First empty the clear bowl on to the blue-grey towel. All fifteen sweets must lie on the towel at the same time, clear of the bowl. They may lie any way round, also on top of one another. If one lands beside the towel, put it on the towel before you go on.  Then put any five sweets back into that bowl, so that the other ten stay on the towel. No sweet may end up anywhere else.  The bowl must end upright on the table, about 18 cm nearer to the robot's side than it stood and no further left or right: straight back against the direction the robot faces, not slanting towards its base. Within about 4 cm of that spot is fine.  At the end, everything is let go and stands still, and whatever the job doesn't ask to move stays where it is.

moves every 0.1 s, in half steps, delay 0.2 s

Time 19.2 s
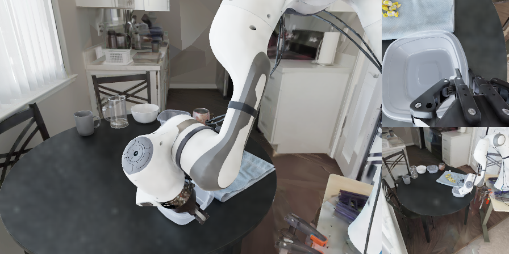C524 R508628387536581546566513426027e557481379

R494496501501500502514
R494490501
R497490502
R501490502
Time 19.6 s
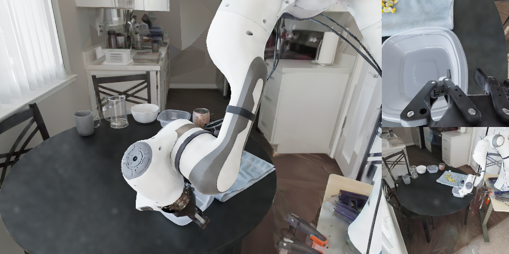C524 R507630386536582545566512426050e556483379

R501492502
R504492503
R504492503
R504492503
R505494502
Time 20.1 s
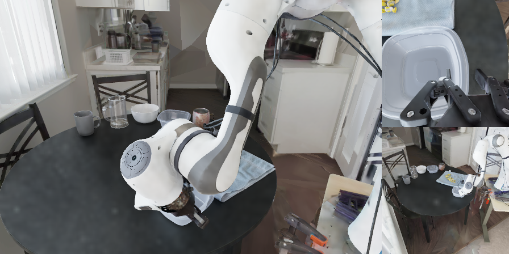C524 R507630386535582546566513426050e556482379

R508470498
R511444496
R512404498498500501500
R518368499
